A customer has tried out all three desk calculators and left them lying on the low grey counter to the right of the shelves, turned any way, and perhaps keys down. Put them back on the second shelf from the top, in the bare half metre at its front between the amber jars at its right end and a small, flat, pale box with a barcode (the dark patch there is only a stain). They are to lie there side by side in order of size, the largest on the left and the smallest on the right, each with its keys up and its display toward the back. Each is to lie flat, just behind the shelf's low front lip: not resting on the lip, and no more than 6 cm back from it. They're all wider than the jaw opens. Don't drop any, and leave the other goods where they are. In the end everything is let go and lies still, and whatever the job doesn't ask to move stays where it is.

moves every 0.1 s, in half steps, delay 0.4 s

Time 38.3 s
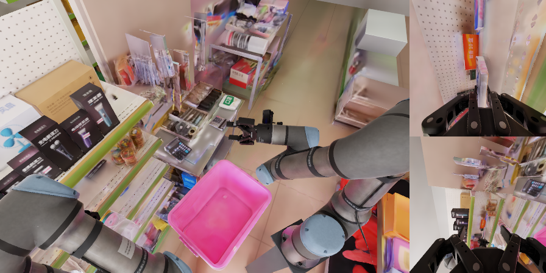C553 R524664384404517524518598504088 L355715302410537522533593482035

L526514486492500485500
L531502487495500490505
L534494490497500494500
L538486491
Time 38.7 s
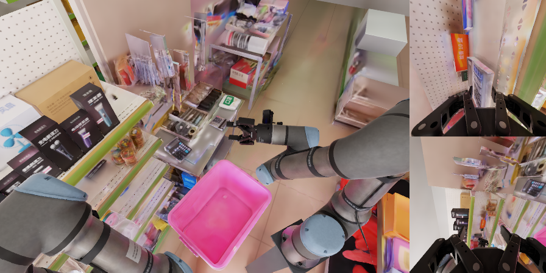C553 R524664384404517524518598504088 L357718301416550518546585476048

L537486493
L554460512497500497507
L571434530498500496506
L587410545497500494512
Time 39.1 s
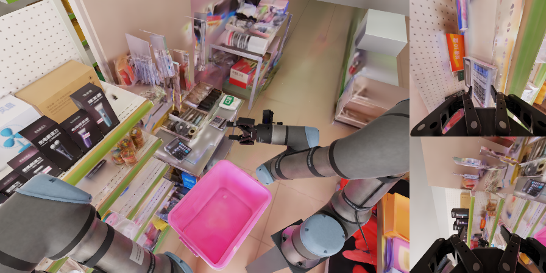C553 R524664384404517524518598504088 L361718300418554517549583474052

L598394556497500494512
L578416545497500494508
L557440533497500497506
L533466517
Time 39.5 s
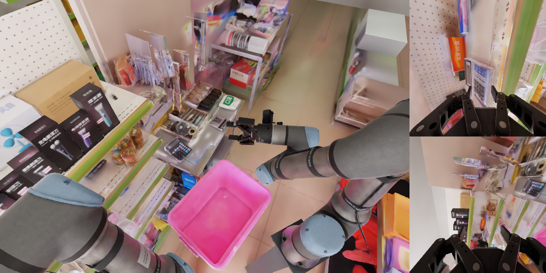C553 R524664384404517524518598504088 L368713302418555517550582473057

L519484509
L509492505
L503496503
hold
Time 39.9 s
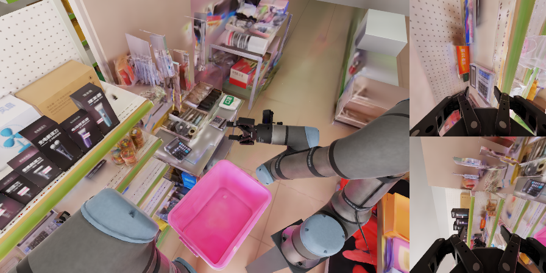C553 R524664384404517524518598504088 L376703307419557516552581473065

hold
hold
hold
R497500506
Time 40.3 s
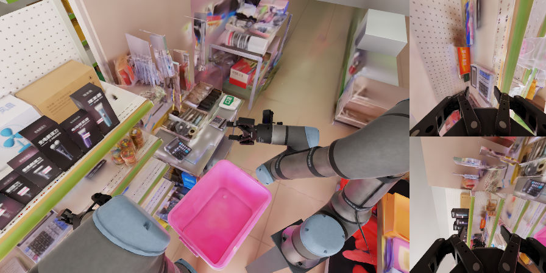C553 R524664384404517524518598504088 L378702307419557516552581472065

R492506523504500496500
R484514550507502493500
R474524585512504487500
R462536620518506481500
R454550656523506475500
R447566688528506469500
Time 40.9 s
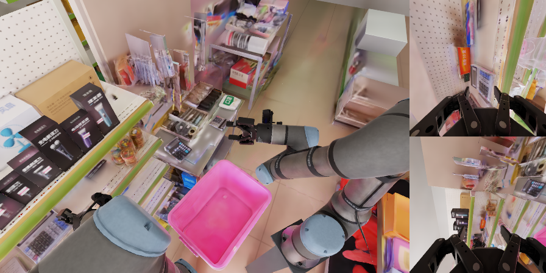C553 R523664385404518524519598505088 L377702308419557516552581472065

R442582716534504463500
R442600737537504458500
R455582687528502466500
R458596698530500462500
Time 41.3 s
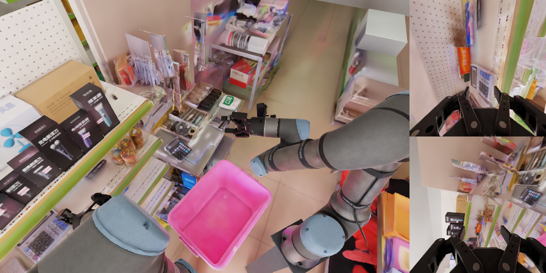C553 R518669400407523528527595512088 L377702308419557516552581472065

R463612711531498458500
R464638736535496450500
R474614691530496459500
R478632700529492454500
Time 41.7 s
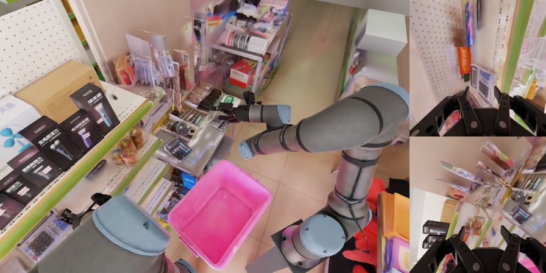C553 R512679426412533533542588524088 L377702307419557516552581472065

R487648706531488449500
R492620662524490459500
R500642674526486454500
R507660678525482449500
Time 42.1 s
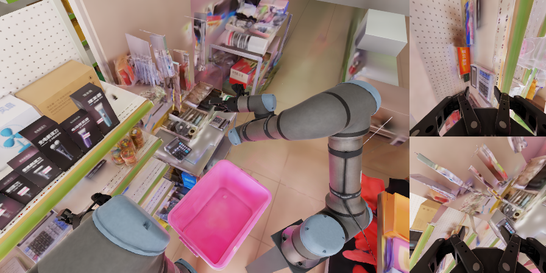C553 R508694451418544537556575535088 L377702307419557516552581472065

R516686689526478442500
R516652651521480454500
R526662646521478451500
R534670637519474450500
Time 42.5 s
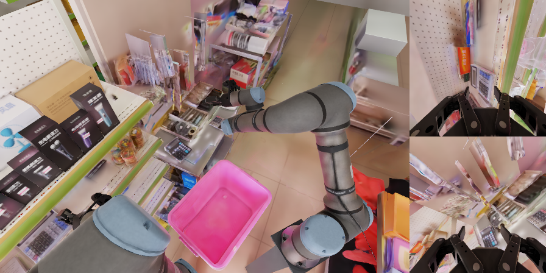C553 R507710473426555538567558546088 L377702307419557516552581472065

R542684637518470446500
R551694631518466443500
R557692618515464446500
R561684599512464449500
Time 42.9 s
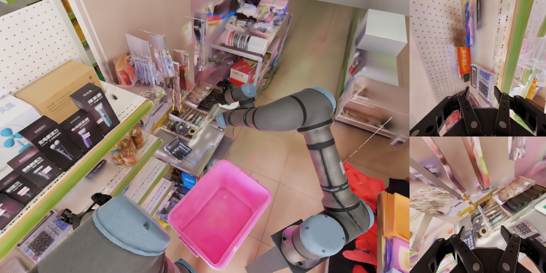C553 R509730492436566538573538557088 L377702307419557516552581472065

R560668583510464454500
R559650566508468459500
R552626550504472466500
R545602536503476473500
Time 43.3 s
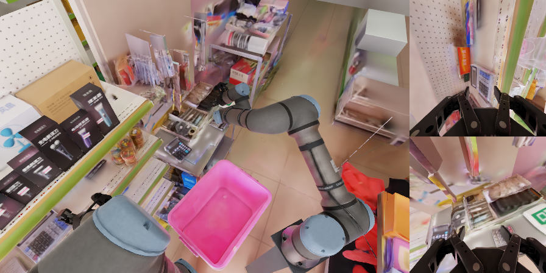C553 R514753508447577535570517569088 L377702307419557516552581472065

R532572524502482480500
R522546515501488487500
R514528508501494493500
R507514504
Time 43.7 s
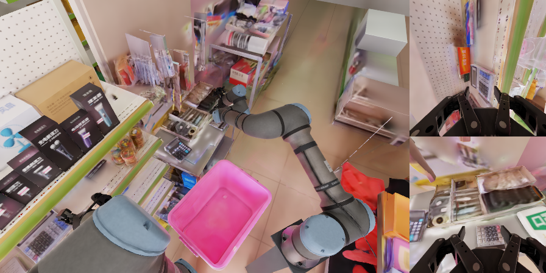C553 R521770515456584531562504578088 L377702307419557516552581472065

R504508501
R503504500
hold
hold
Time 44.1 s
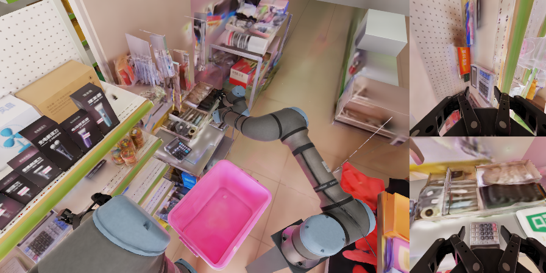C553 R523775517459586529559500581088 L377702307419557516552581472065

hold
R500504500500500500488
R499504501500500500488
R497506503500500500488
R496504504
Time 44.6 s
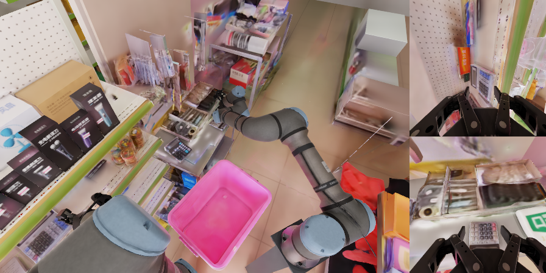C553 R524776517459586530559500581088 L377702307419557516552581472065

R495502506
R493502505
R493502505501500501500
R492502503
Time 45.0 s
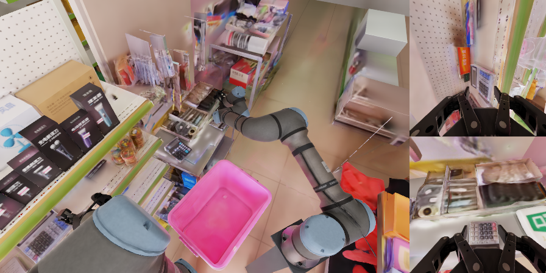C553 R524777517459587530559500581076 L377702307419557516552581472065

R490502505
R490502505
R490502505500500503500
R490502505
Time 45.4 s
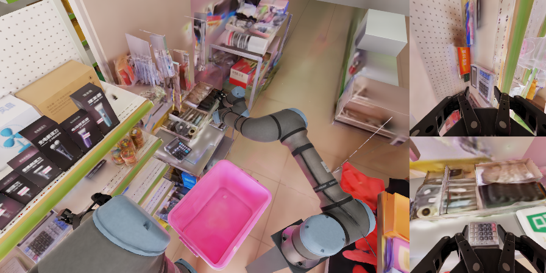C553 R523777518459586530559500581076 L377702307419557516552581472065

R490502505
R490502505502500504500
R490504505
R490502505
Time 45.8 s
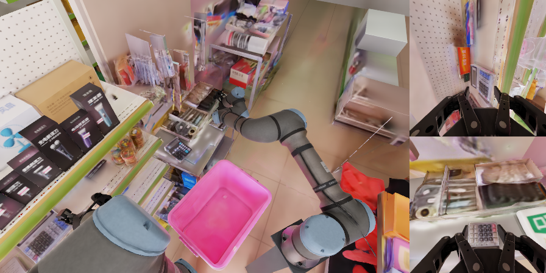C553 R523778518459586530559500581076 L377702307419557516552581472065

R490502505
R490502505
R492502503
R490502505
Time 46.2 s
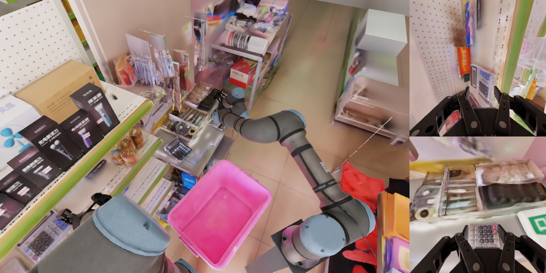C553 R522779519458586530559500581076 L377702307419557516552581472065

R490500502
R490502502501498501489
R490502502501498501489
R490502502503498503489
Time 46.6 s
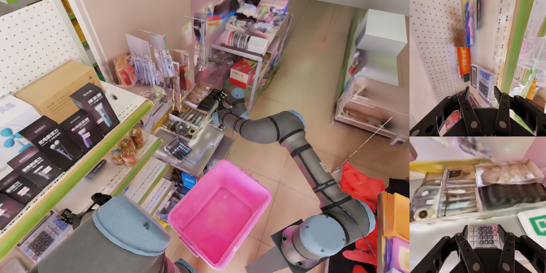C553 R522779519458585531559500581076 L377702307419557516552581472065

R490502505
R490502505
R490502505
R490502505
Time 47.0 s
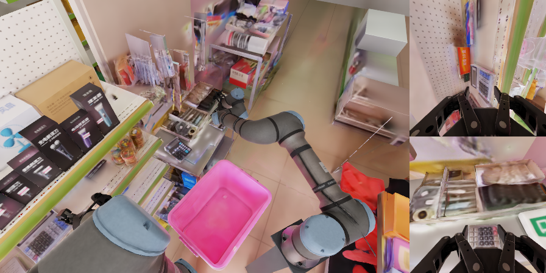C553 R521780520457585531559500581067 L377702307419557516552581472065

R489502503
R489502503500500503500
R489502503
R489502503
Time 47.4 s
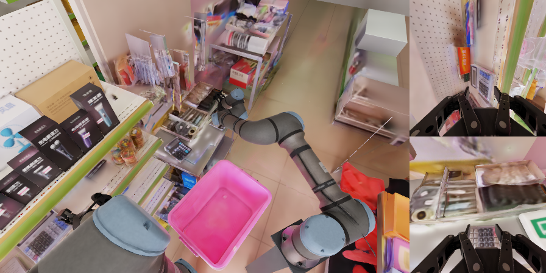C553 R520781520457584532558499581065 L377702307419557516552581472065

R490502505
R492502503
R492502503501500501500
R490502502
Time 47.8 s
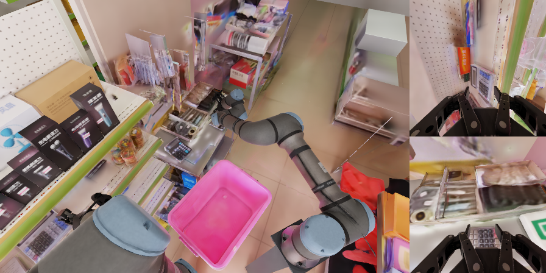C553 R520781521456584532558500581065 L377702307419557516552581472065

R489502503
R489502503502500504500
R490502505
R490502505
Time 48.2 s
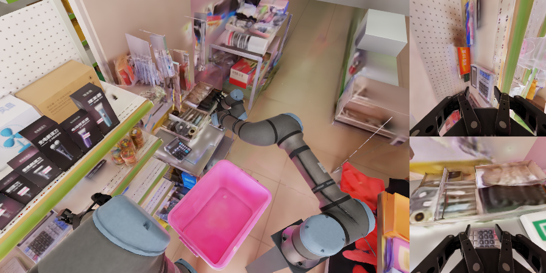C553 R519782521456584532559500581065 L377702307419557516552581472065

R490502505
R492502503501500501492
R492502503501500501492
R492504503501500501492
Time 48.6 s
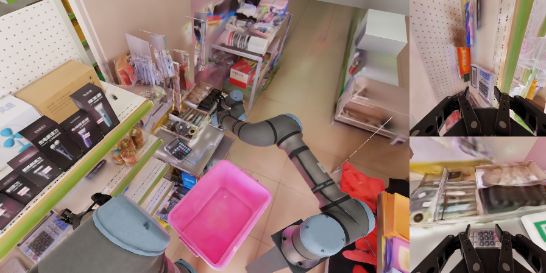C553 R518782521455583532559500581065 L377702307419557516552581472065

R492504503
R492504503
R492504503
R492502503
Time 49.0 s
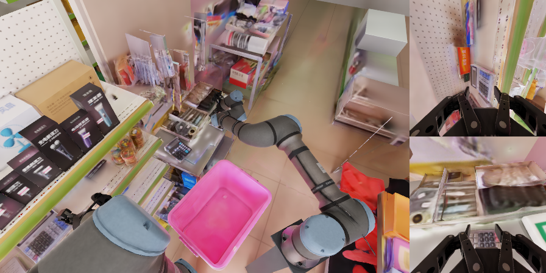C553 R518783522455583533559500581059 L377702307419557516552581472065

R492502503
R492504503
R493504502500500503500
R493504502
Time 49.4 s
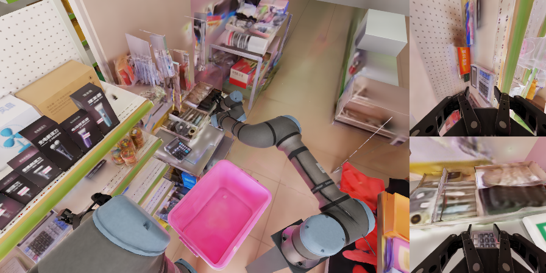C553 R517784522455583533559500581057 L377702307419557516552581472065

R493504502
R492504503
R493504505
R493504505
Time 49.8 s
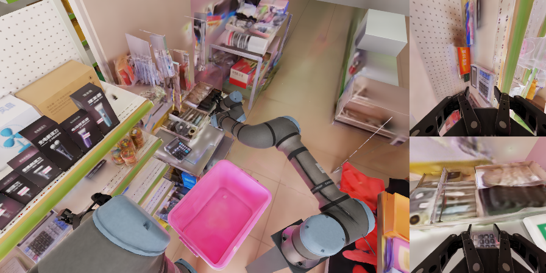C553 R517785522454583533559500581057 L377702307419557516552581472065

R492504503
R493504502501500501500
R493502502
R493502502
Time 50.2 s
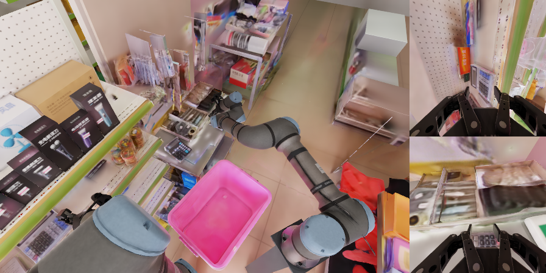C553 R517786523454582533559500581057 L377702307419557516552581472065

R493502502
R493504502
R493504502
R493504502
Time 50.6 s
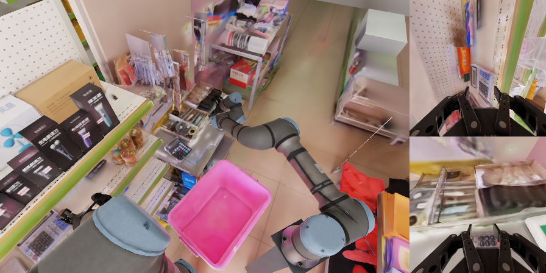C553 R516786523454582534559500581057 L377702307419557516552581472065

R493504502
R493506502
R494506500
R494506500
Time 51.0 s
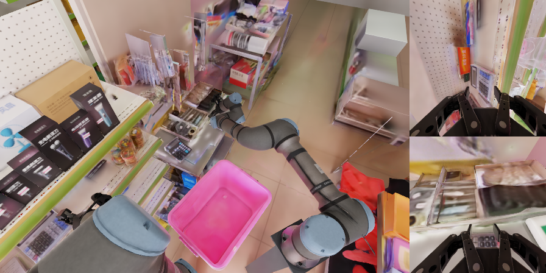C553 R516787523453582534559500581057 L377702307419557516552581472065

R494506500
R494506500
R494506500501500501500
R494506500
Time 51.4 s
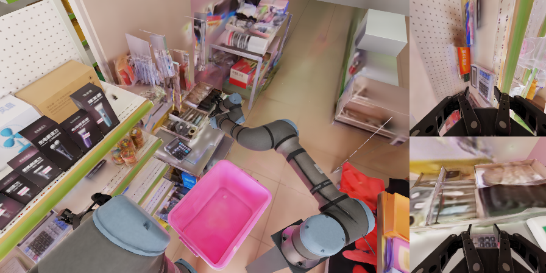C553 R516788523453582534559500581057 L377702307419557516552581472065

R494504503
R494504503
R494504503
R494504500
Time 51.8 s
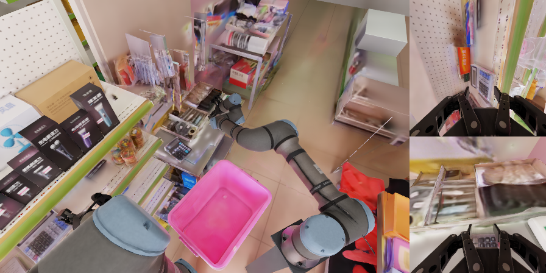C553 R516789523453582534559500581057 L377702307419557516552581472065

R494504500
R494506500
R494504500
R494504500
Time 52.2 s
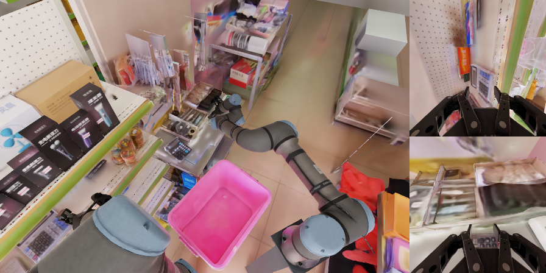C553 R515790524453581535559500581057 L377702307419557516552581472065

R496506499
R496506499
R496506499
R496504502
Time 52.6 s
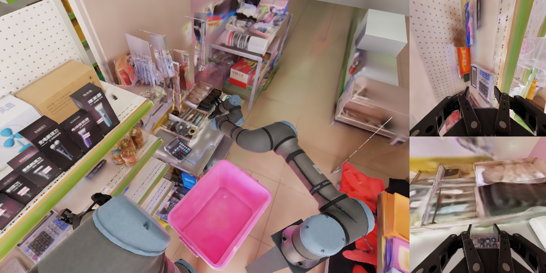C553 R515791524453581535559500581057 L377702307419557516552581472065

R496504502
R496504502
R494506500
R496504499
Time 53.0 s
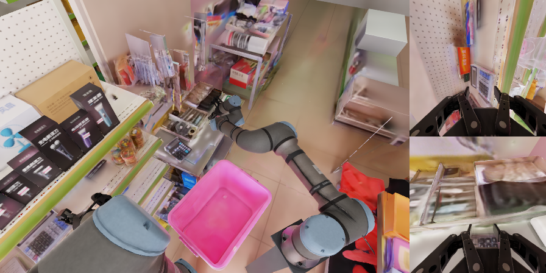C553 R515792523453581534559500581057 L377702307419557516552581472065

R496504499
R496504499
R496504502
R496506502
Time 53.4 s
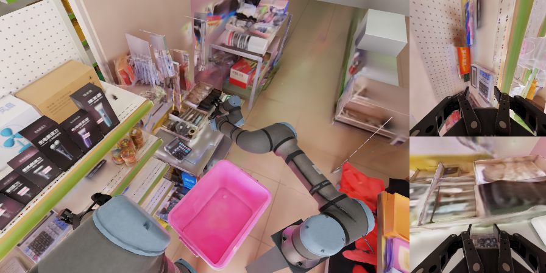C553 R515793524453581535559499581057 L377702307419557516552581472065

R496506502
R496506499
R496506499
R496506499
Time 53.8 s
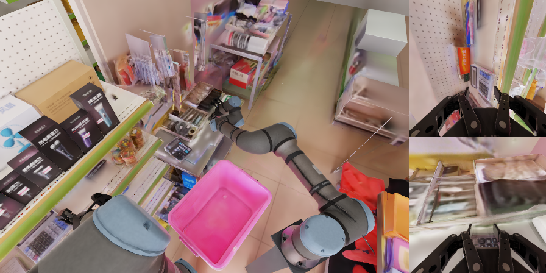C553 R515794524453581535559499581057 L377702307419557516552581472065

R496504499
R496504502
R496504502
R496504502
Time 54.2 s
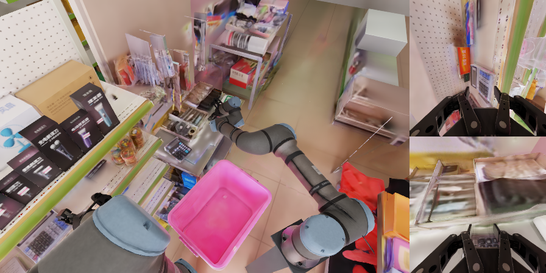C553 R515795524453581535559500581057 L377702307419557516552581472065

R497506500
R496506499
R496506499
R496504499
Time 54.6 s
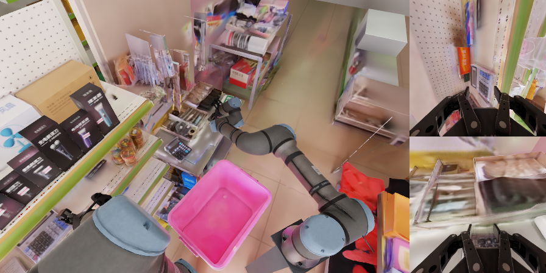C553 R515796524453581535559499581057 L377702307419557516552581472065

R496504502
R496504502
R496504502
R496506499
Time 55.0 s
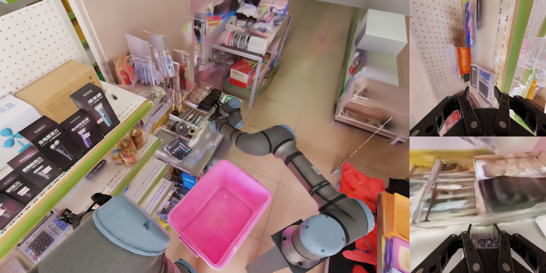C553 R515797524453581535559500581057 L377702307419557516552581472065

R496506499
R496506499
R496504499
R496504502
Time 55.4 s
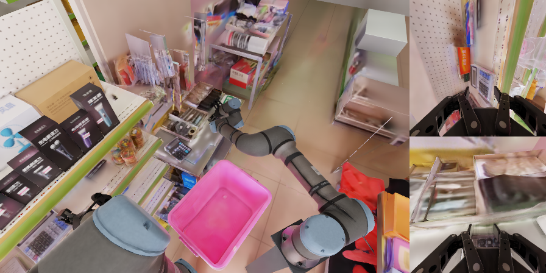C553 R515798524453581535559499581057 L377702307419557516552581472065

R496504502
R496504502
R496504499
R496504499
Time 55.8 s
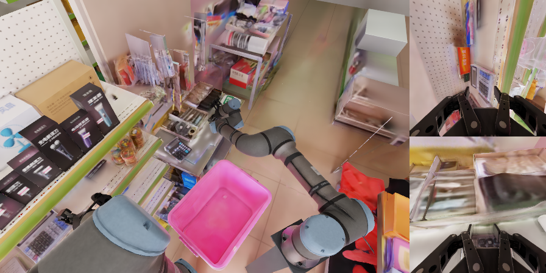C553 R515799524453581535559500581057 L377702307419557516552581472065

R496504499
R497504500
R496504502
R496504502
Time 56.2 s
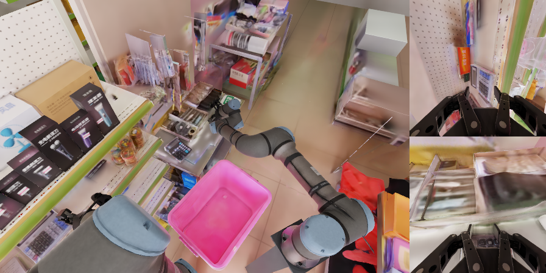C553 R515800524453581535559500581057 L377702307419557516552581472065

R496504502
R496506499
R497508497
R500500500
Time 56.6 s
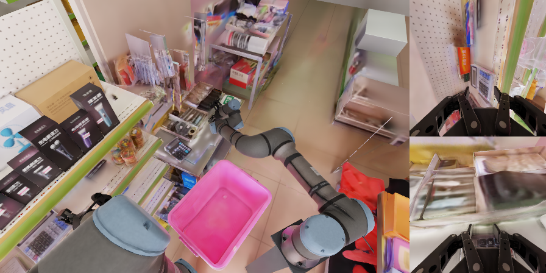C553 R515800524453581535559499581057 L377702307419557516552581472065

hold
R500498500
R500496500
hold
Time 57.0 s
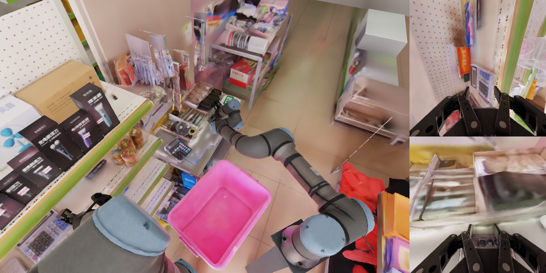C553 R515800524453581535559499581057 L377702307419557516552581472065

R500496497 L507500510501504501500
R501494496 L515500519503508503500
R501494493 L522500529503510506500
R501492493 L528500534503512506500
R500492494 L528498534502512507500
R501492493500498503500 L530498536502512507500
